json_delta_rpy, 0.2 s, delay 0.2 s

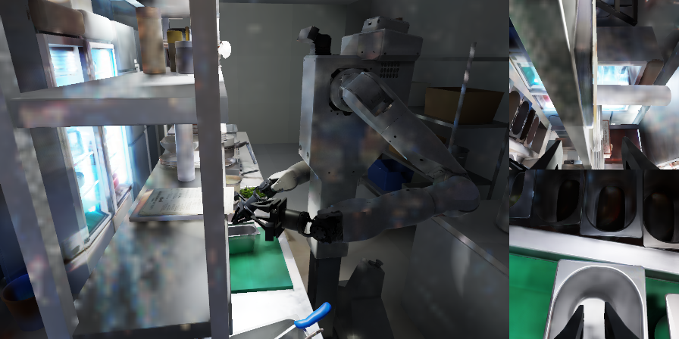R 445 34 170, 74 13 -66, 18 -98 0, 15. L 393 420 421, 85 -52 0, -1 0 100, 42. Camera 472 1241 856, -9 -94 -34, -100 10 0

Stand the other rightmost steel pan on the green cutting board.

{"done": true}
